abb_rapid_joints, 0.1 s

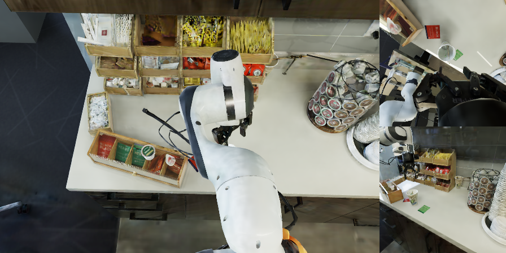R joints 9 7 -3 -100 -11 93 147, 538 7 224, -22 -20 -95, 65 -76 1, 69. Camera 126 120 1112, 45 4 -89, 10 -100 1
MoveAbsJ [8.6,6.7,-2.6,-99.9,-11.0,93.0,146.6], vmax, fine, tool0;
g_MoveTo 69.5;

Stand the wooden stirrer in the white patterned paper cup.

MoveAbsJ [8.4,7.5,-2.7,-99.0,-11.0,92.7,145.2], vmax, fine, tool0;
g_MoveTo 88.6;
